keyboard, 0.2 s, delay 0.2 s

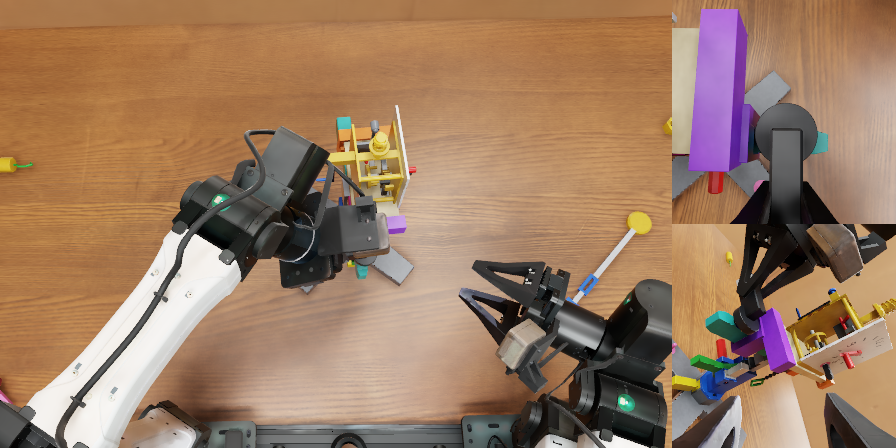R 171 668 166, -87 8 48, 21 -83 52, 44. L 6 696 210, 49 87 8, 12 2 -99, 14. Camera 913, 0 94 34, 100 0 0

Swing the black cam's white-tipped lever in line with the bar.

L> d1 f1 s1 x14
